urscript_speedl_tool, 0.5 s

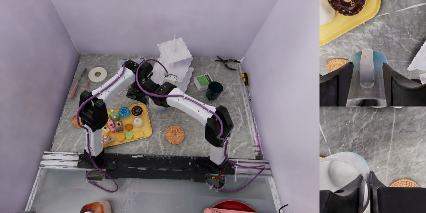R 38 828 464, 21 78 59, 94 0 -33, 9. L -64 839 483, 0 100 4, 28 -4 96, 46. Camera 972, 1 89 46, 100 -1 0

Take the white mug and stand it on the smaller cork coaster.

speedl(in_tool([0.000, 0.000, 0.000, 0.00, 0.00, 0.00]), a=5) # right
rq_move(255) # right
speedl(in_tool([-0.002, -0.001, 0.001, 0.01, -0.01, 0.02]), a=5) # left
rq_move(252) # left
